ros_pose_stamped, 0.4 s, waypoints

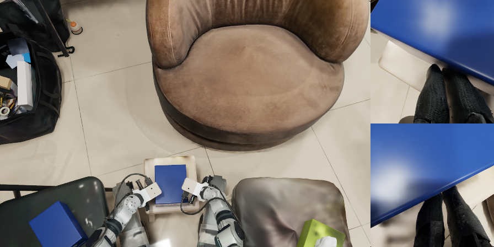R 324 -43 321, 38 58 -72, 91 -38 18, 0. L 311 97 328, 55 -42 -72, -80 -53 -29, 0. Camera 64 -18 1524, 40 0 -92, 2 -100 1
right_pose: {position: {x: 0.3244, y: -0.0427, z: 0.3205}, orientation: {x: -0.753, y: -0.542, z: -0.349, w: 0.130}}
right_gripper: {position: 0.0000}
left_pose: {position: {x: 0.3109, y: 0.0968, z: 0.3281}, orientation: {x: 0.792, y: -0.484, z: 0.370, w: 0.041}}
left_gripper: {position: 0.0000}

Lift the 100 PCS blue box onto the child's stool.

right_pose: {position: {x: 0.3240, y: -0.0195, z: 0.3263}, orientation: {x: -0.730, y: -0.565, z: -0.359, w: 0.139}}
left_pose: {position: {x: 0.3064, y: 0.0770, z: 0.3274}, orientation: {x: 0.781, y: -0.495, z: 0.376, w: 0.059}}
